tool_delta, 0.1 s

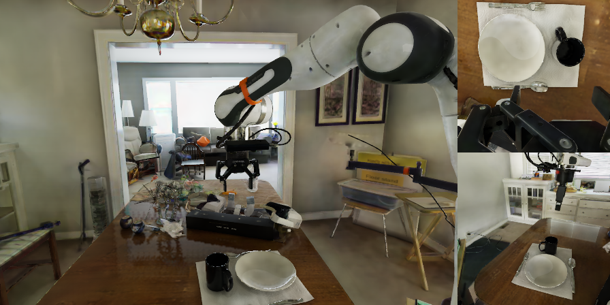R 31 281 795, 2 100 -9, -97 0 -23, 89. Camera 611, 0 18 98, 100 1 0

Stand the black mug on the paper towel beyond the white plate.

R500500500500500500499
